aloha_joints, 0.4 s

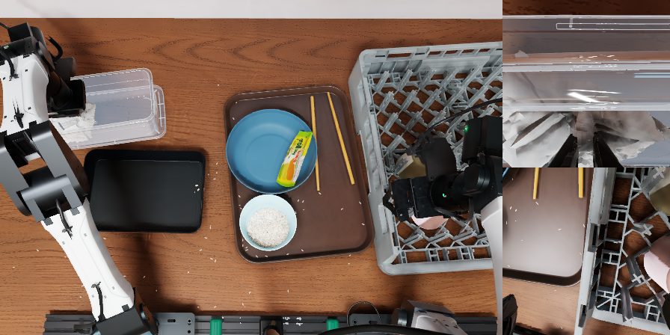R joints -9 72 61 -70 -14 -18, 231 -247 183, 21 22 -95, 18 -97 -18, 91. L joints 22 141 122 -66 1 14, 466 443 59, 10 4 -99, 14 -99 -2, 9. Camera 26 39 914, 34 0 -94, 0 -100 0
[0.389, 2.457, 2.138, -1.158, 0.019, 0.246, 0.09, -0.154, 1.248, 1.069, -1.217, -0.253, -0.313, 1.00]

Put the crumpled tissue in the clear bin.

[0.383, 2.448, 2.151, -1.165, 0.011, 0.247, 0.00, -0.154, 1.248, 1.068, -1.217, -0.253, -0.313, 1.00]
